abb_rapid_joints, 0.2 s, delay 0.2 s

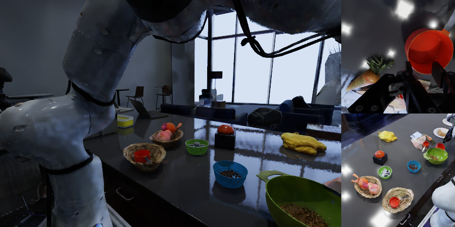R joints -65 35 -1 -86 23 124 -105, 356 -641 118, 32 4 -95, -42 90 -10, 36. Camera -133 -422 370, 74 64 -21, 65 -76 -2
MoveAbsJ [-65.2,34.6,-1.0,-85.8,23.4,123.8,-105.1], vmax, fine, tool0;
g_MoveTo 36.0;

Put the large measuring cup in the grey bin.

MoveAbsJ [-64.1,35.7,-2.1,-84.3,24.1,123.8,-105.6], vmax, fine, tool0;
g_MoveTo 35.6;
